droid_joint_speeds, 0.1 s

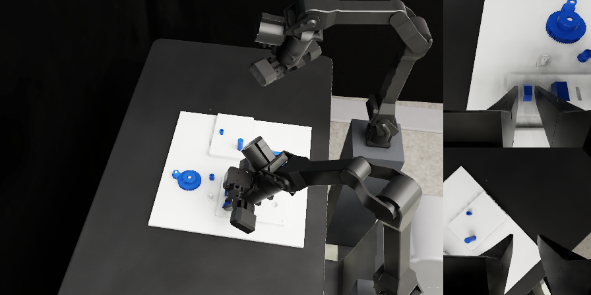R joints 7 87 87 -78 16 51, 301 -262 201, 22 -26 -94, -73 -69 2, 28. L joints -37 107 61 -10 -21 -29, 388 40 32, 63 -1 -77, -2 -100 0, 19. Camera 321 694 1096, 8 -61 -79, -99 -13 0

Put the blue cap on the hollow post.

[0.00, 0.00, 0.00, 0.00, 0.00, 0.00, 0.68, -0.02, -0.13, 0.14, -0.27, -0.01, -0.01, 0.79]
